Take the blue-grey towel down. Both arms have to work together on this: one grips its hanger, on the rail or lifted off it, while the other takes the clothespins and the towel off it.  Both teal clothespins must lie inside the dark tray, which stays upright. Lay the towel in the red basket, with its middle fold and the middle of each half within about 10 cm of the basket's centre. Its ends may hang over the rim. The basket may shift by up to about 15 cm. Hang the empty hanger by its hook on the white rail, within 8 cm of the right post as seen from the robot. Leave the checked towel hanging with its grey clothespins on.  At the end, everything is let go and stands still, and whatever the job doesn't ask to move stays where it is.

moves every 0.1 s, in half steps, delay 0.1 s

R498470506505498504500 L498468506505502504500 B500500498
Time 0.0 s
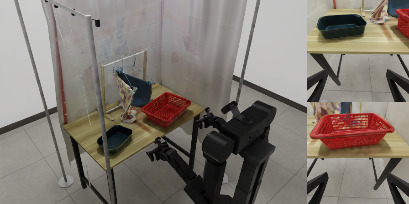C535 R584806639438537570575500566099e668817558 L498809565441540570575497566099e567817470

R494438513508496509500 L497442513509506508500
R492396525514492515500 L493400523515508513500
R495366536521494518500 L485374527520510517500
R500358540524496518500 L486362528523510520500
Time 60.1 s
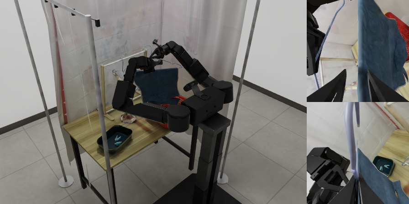C535 R495702680417525451488579560004e594739693 L501714660539560569512571431035e451724576

L510526516497502497500e505512510
L505526512
L507522514
L505520510498502499464
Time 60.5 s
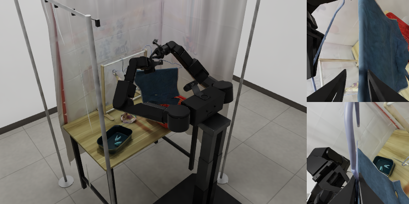C535 R495702680417525451488579560004e595739693 L502715662540560569512571431035e451725577

L505518507497502497464
R501502496 L502516507498498496478
R498504490 L502510507498498496490
R498504490 L503510505498500496490
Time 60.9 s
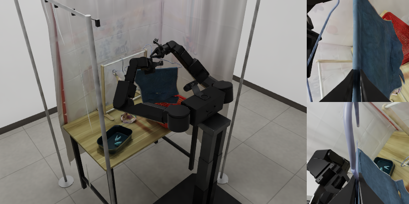C535 R495701681415524452489579560004e595739693 L502716662540561568511571431010e451726577

R498504490 L502510507497500497490
R499504492 L500510506
R499504492 L500508506
R498502490 L502508504
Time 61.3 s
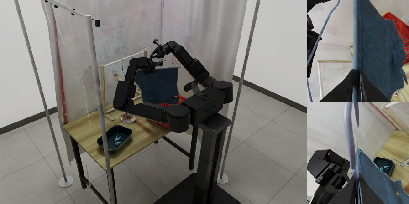C535 R495701682415524452489580560004e595739693 L502717662541561568511571430010e451726578

R498504490 L502508504
R498502490 L502508504
R498502490 L502508504
R498502490 L502508504
R498504490 L502508504
R498502490 L502506504
R498502490 L502506504
R498502490 L502506504
R498502490 L502506504
R498502490 L502506504
R500514497 L502496491
R500524503503496500497 L503484481
R501536511 L502472470
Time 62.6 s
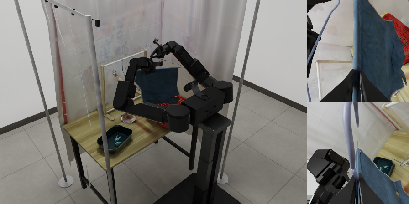C535 R495702681416524451488579560004e595739693 L503717662541561567512569429010e451725577

R500542521498500496497 L499462462
R502542528 L499452459508500507490
R501538533498502496497 L501454459506500505491
R500550543497504495497 L504446459506502505491
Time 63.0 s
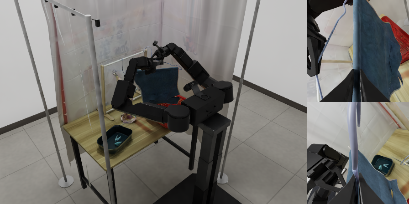C535 R496705679419524447483577562004e596742693 L503715658542562566514567427010e450722574

R499560555494508492497 L500430457509500505491
R500570561494510489496 L501418456512500505491
R502568558492510491497 L501426459510502506491
R505544549497508497497 L505446464505502504491
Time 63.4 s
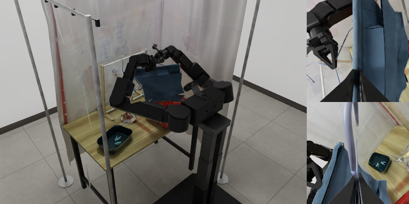C535 R496714683420526446485578561004e597746692 L504706652542561567514569429009e449715569

R507540546498508499497 L501450469
R508546552497508497497 L499446470503500505491
R509548553495508496497 L498442472503500505491
R506546553495510496497 L497444473
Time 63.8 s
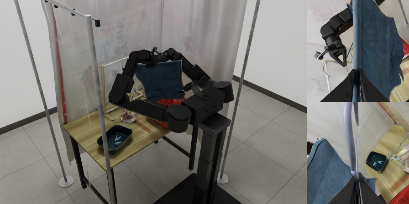C535 R496721687420526446484578561004e599749692 L506697647543561567512569429009e449707566

R508546552497510497497 L495442475
R507534543497508497497e521498503 L495460482
R508532542497508497497e521496503 L493464483
R508532542498508496497 L495468482
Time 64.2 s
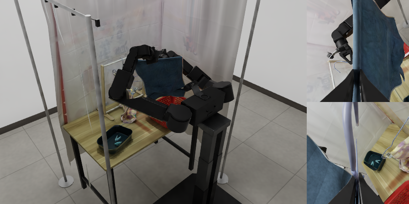C535 R496727691420526446484578560004e600751692 L506690645542561567512569429009e450700564

R507526541497508497497 L496460480
R505524534497508497497 L496468483e504466471
R506526532498508496497 L495476485e504472474
R506524532500508497497 L491478486
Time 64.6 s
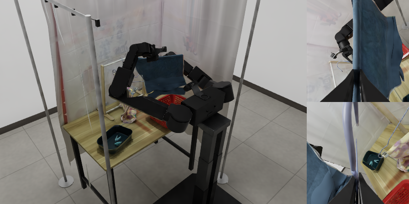C535 R497730693420526446485578560004e601751692 L507685643543561567512569429009e451696562

R505524534498508499497 L493474486
R507526535497508497497 L498474485
R507526535498508496497 L498474485
R506522532498508496497 L496474483
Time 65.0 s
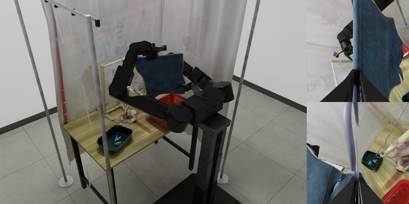C535 R497732695420526446484578560004e601752691 L507683642542561567512569429009e452693561

R506518529497508497497 L496478486
R506516527497506497497 L495484488
R506514527497506497497e513492503 L495490488
R506512527498508499497e513490503 L496490489
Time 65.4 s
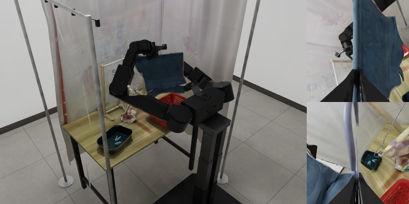C535 R497733695420526446485578560004e602752691 L507681642542561567512569429009e453692560

R507512525500508497497 L496490489
R507502525500508497497 L497492492
R504500520 L500496494
R502498513
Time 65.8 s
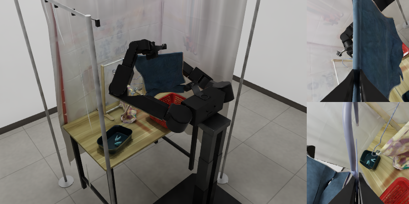C535 R497735697419527447487579560004e603752692 L506680641541561568512570430009e452691559

R502496507
R502496501
R500498500
hold
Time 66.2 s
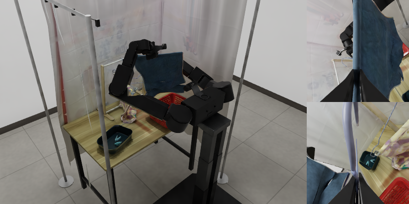C535 R498735698418527449488579560004e603751692 L506680640541561568512570430009e452691559

hold
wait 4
R502486525506506500497 L497502500500498500491
R502472552513514498497 L494502500
R502472552510514498497 L496504499
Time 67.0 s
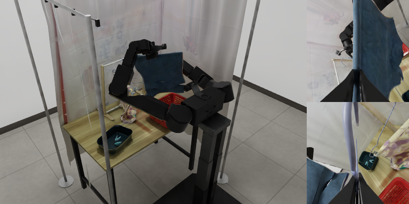C535 R498734701418529451490577563004e603750692 L506680640541561568512570430009e452691558

R505472555510514498497 L496504502500496503491
R503478561512516495497 L495506503
R503466572514520496497 L493506502
R503470551508514499497 L493504502500496503491e502492489
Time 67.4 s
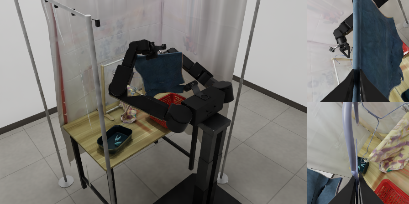C535 R498728711414535463498571570004e603743694 L505680640540561568513570430009e452691558

R502480552510516498497 L492504503e502490489
R499484562517520493497e499454504 L492504501499496504491
R498478560514520496497e499452504 L493504502
R500478558520522496497 L495504503500496503491
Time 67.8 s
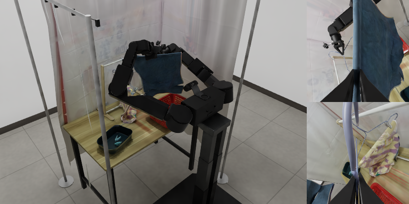C535 R498722722411539477508564576004e602735694 L504681640538562569513570430009e452690556

R498494560524526494497 L492504503
R492508546525526493497 L493506502
R491510532528526495497 L492506503500496503491
R487522515529522494497 L495506503
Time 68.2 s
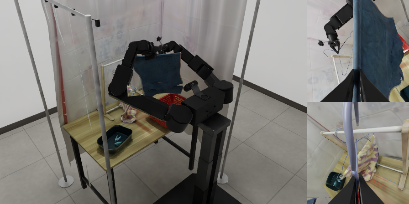C535 R497721734410544503526549583004e602730695 L503681640537562569514570430009e452690555

R480526496529518494497 L495506503
R475534489529518494497 L495504503
R475540486529518494497 L495504503
R476542487529518494497 L493504505500496503491
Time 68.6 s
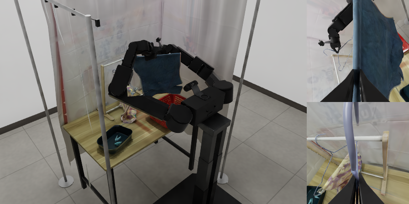C535 R495724739415543530545530584004e603730695 L503681640536562569514570430009e452690555

R476536487527516494497 L493504505
R476528479515506495497 L496504502
R476524479514504496497
R475520483515506498497
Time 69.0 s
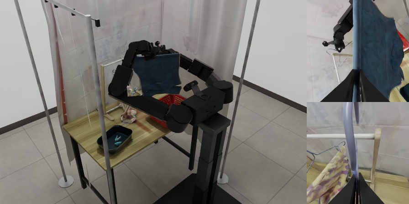C535 R494729742422539548557514581004e602732695 L502682640534563570514570430009e452690555

R470528476512504495497
R470526474511502496497e473524495
R473522476511502496497e476524495
R473522479508504499497 L497502500
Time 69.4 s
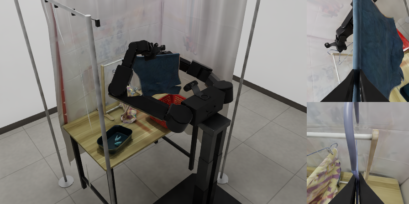C535 R493732743427536558564504577004e599734694 L502682641534563570514570430009e452690555

R475514480510504501497
R476512476506498500497
R478516473500494497497 Le501494493
R483510477 Le502494494
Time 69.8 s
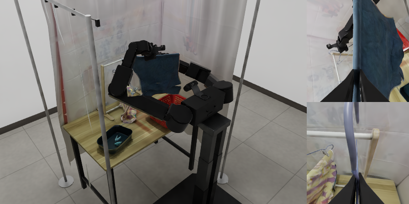C535 R492733743430533564567500574004e597736694 L502682641534563570514570430009e452690555

R483508480
R482506479 L504492498
R483506480 L504494498
R485506481 L503496500
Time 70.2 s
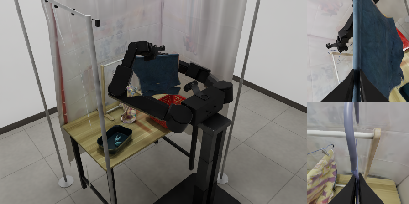C535 R491733743430533563567500574004e597736694 L501682641534563570515570430009e452689554

R491506489
R498506496
hold
hold
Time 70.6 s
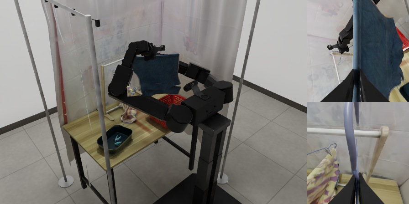C535 R489734741429533562566500575004e595736694 L501682641533563570514570430009e452689554

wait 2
R479500518
R457502534
R445508553497506497497
R453500563497508497497
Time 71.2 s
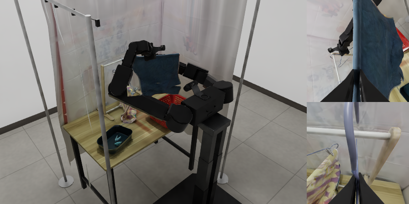C535 R483736742428533560564499577004e591736693 L502682641534563570514570430009e452689554

R478498553496508499497
R492512549496510499497
R489522540497506500497
R490520533496506499497
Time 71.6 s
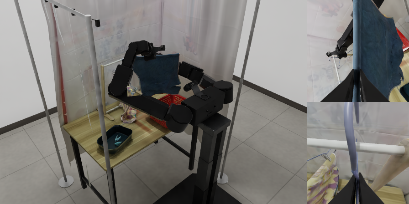C535 R477737749429534561565499576004e582733691 L501682641534563570514570430009e452689554

R494518522
R501512520
R504516522
R502516515
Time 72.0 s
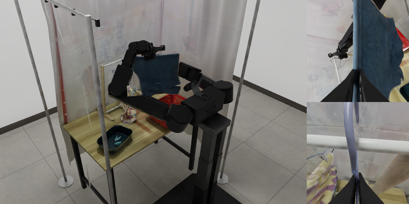C535 R475741751429535562565499576004e578733690 L501682641534563570514570430009e452689554

R501516511
R501518511
R502526513
R504528514
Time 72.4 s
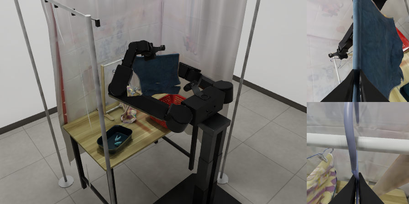C535 R474742752429534562565499576004e577733689 L501682641534563570514570430009e452689554

R502528513
R502518513
R504514511
R506508511
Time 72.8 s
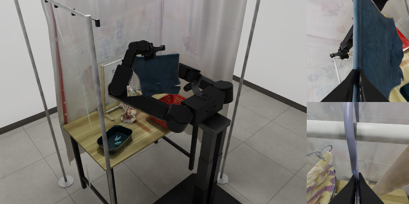C535 R473745752429535562566499576004e577734689 L501682641534563570514570430009e452689554

R506508511
R506508511
R506508511
R505506507
R502502504
